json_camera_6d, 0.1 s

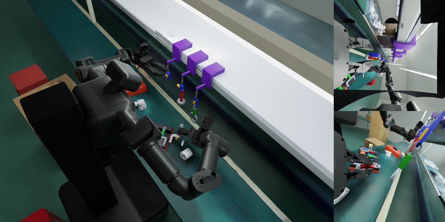R 82 116 1454, -49 -11 87, 72 50 47, 18. L -25 -234 1524, 74 52 -43, -67 51 -54, 42. Camera 1292, -1 -65 -76
{"right": {"position": [0.082, 0.116, 1.454], "rotation": [0.488, -0.857, 0.162, 0.724, 0.502, 0.473], "gripper": 0.018}, "left": {"position": [-0.025, -0.234, 1.524], "rotation": [0.065, -0.684, -0.726, -0.673, 0.507, -0.538], "gripper": 0.042}}

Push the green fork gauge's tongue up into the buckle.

{"right": {"position": [0.093, 0.133, 1.457], "rotation": [0.515, -0.826, 0.229, 0.703, 0.560, 0.439], "gripper": 0.000}, "left": {"position": [-0.047, -0.195, 1.534], "rotation": [0.300, -0.743, -0.599, -0.550, 0.378, -0.745], "gripper": 0.030}}
